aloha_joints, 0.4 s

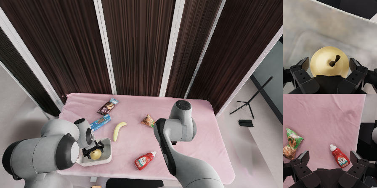R joints -1 -42 -1 -155 0 114 44, 329 -254 302, 1 1 -100, -100 0 -1, 85. L joints -6 3 11 -159 -14 142 124, 295 257 43, -31 -17 -93, -49 87 0, 85. Camera -64 -67 1155, 65 0 -76, 1 -100 1
[-0.110, 0.051, 0.198, -2.776, -0.251, 2.473, 2.162, 1.00, -0.010, -0.726, -0.010, -2.697, 0.007, 1.981, 0.767, 1.00]

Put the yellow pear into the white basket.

[-0.092, -0.234, 0.213, -2.763, -0.108, 2.188, 2.034, 1.00, -0.010, -0.726, -0.010, -2.697, 0.007, 1.981, 0.767, 1.00]
